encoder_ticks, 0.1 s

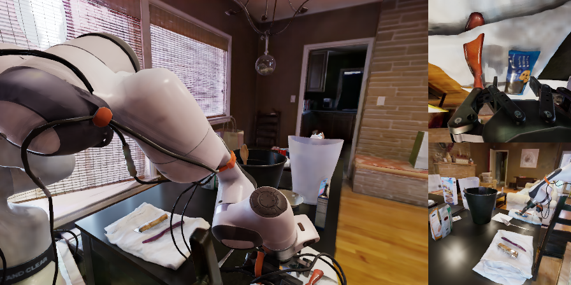R joints -81 47 40 -119 4 175 -66, 535 -390 46, 53 7 -85, -12 99 0, 66. Camera 12 -601 533, 70 68 -22, 70 -71 1
1128,2584,2503,691,2096,4042,1300,66

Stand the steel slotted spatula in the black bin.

1129,2575,2500,685,2096,4040,1307,67
